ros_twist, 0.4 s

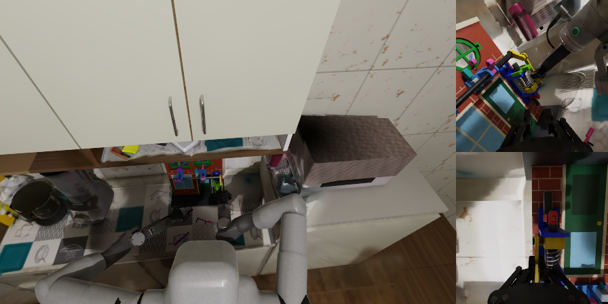R 545 -27 168, 94 6 -34, -7 100 1, 4. L 431 127 187, 57 -82 -1, -73 -49 -48, 21. Camera -78 -32 1231, 63 -2 -77, -1 -100 2

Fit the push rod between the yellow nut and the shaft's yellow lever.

right_twist: {linear: {x: 0.016, y: 0.000, z: 0.002}, angular: {x: 0.00, y: 0.00, z: 0.00}}
right_gripper: {position: 0.000}
left_twist: {linear: {x: 0.000, y: 0.000, z: 0.000}, angular: {x: 0.00, y: 0.00, z: 0.00}}
left_gripper: {position: 0.022}
